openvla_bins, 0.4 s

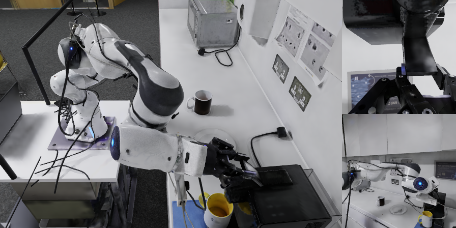R 194 133 612, 91 23 34, -10 -69 72, 44. Camera 819, 0 -75 -66

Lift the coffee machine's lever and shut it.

116 143 140 132 177 73 12
